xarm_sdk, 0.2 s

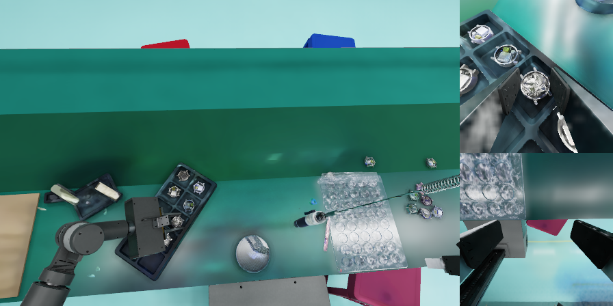R 286 -411 129, -3 0 -100, -1 -100 0, 86. L 455 355 25, 13 -66 -74, -98 -18 0, 36. Camera 373 240 821, 36 -8 -93, -7 -100 6
right.set_servo_cartesian([286.0, -411.3, 128.6, 180.0, 2.0, -0.3])
right.set_gripper_position(850)
left.set_servo_cartesian([455.0, 355.2, 25.0, -179.7, -42.4, -79.7])
left.set_gripper_position(356)

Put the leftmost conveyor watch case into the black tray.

right.set_servo_cartesian([286.1, -411.2, 128.7, 180.0, 1.9, -0.2])
left.set_servo_cartesian([455.0, 355.2, 23.0, -179.4, -42.5, -79.9])
left.set_gripper_position(300)
